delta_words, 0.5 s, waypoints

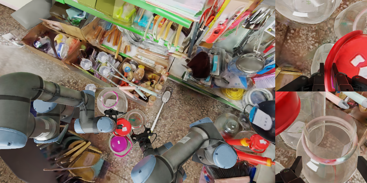R 5 1241 30, -30 64 71, 92 0 39, 87. L -160 1130 35, 0 100 0, 100 0 -6, 14. Camera 1509, 0 97 24, 100 0 0

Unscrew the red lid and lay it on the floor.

R left 2 up 48 away 46 tipnear 3 ccw 10 tipright 4 open 1 L left 16 down 2 near 116 tipaway 0 close 14
